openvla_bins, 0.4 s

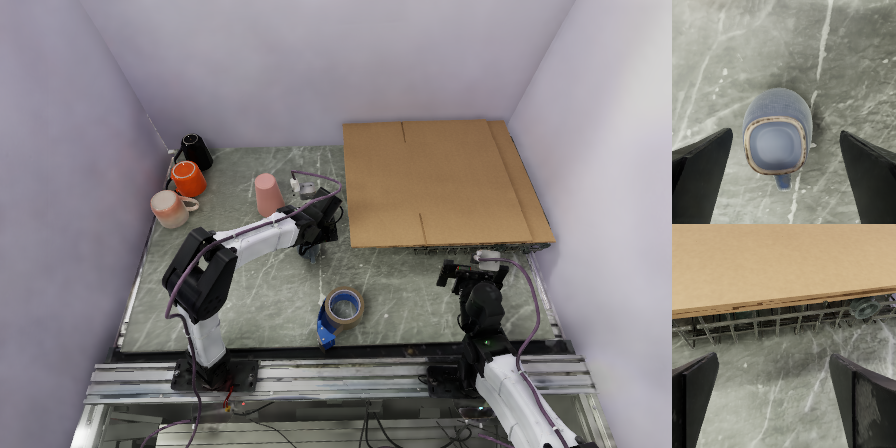R 329 103 942, 16 -74 66, 99 10 -13, 92. L -75 32 1034, -10 -9 99, 98 -15 9, 91. Camera 956, 0 -55 -83

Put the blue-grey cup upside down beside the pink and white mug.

128 128 128 128 128 128 255 125 133 134 125 126 128 253
